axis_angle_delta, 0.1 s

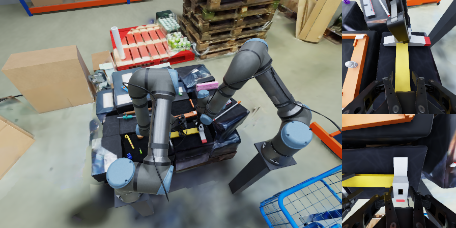R 375 -129 32, -30 1 -95, -2 -100 0, 52. L 389 9 17, 0 -50 -87, -100 -1 0, 60. Camera -264 245 1146, 59 -12 -79, -22 -98 -1

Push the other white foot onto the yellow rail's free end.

right position: -0.1 -0.2 -0.1; rotation: -1.00 -0.06 0.02 0.4
left position: -0.1 0.0 -0.2; rotation: -0.05 1.00 -0.05 0.5; gripper: 6.0
